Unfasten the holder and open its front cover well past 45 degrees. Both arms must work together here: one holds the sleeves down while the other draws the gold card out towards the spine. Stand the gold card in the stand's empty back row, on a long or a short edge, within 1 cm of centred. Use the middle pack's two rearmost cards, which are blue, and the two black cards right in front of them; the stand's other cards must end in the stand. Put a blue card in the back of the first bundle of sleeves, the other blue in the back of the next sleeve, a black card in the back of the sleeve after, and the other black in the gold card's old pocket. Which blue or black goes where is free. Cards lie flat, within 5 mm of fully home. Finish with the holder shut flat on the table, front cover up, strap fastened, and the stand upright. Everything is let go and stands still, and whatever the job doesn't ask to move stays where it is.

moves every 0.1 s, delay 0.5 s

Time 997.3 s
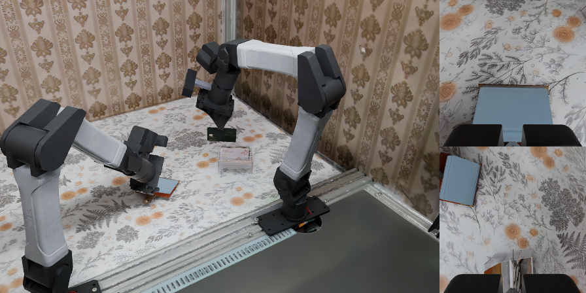C533 R502651506466593515507486599000 L456687476516573567597500477000

R467516493470506504500 L499503497
R467516493469506504500 L499503497
R468518494472506503500 L499503497
R469519494474505503500 L499503497
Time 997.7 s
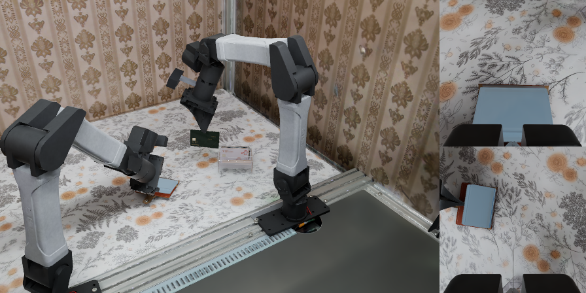C533 R490654506463592492511513599000 L456687476516573567597500477000

R471519494476505502500 L499503497
R471519494477505502500 L499503497
R474520494477505501500 L499503497
R477520493478504501500 L499503497
